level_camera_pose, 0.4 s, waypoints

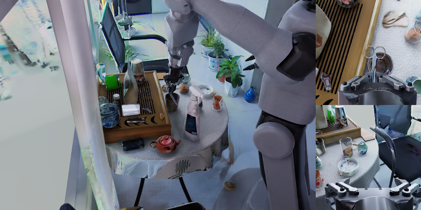R 437 717 1272, -76 59 27, 34 1 94, 101. L 55 752 1078, -10 97 24, 92 0 38, 10. Camera 867, 0 61 80, 100 1 0
R609679568424559527534501594101 L514688520490597524592500538010

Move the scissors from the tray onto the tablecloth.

L533689507484596521579500561000
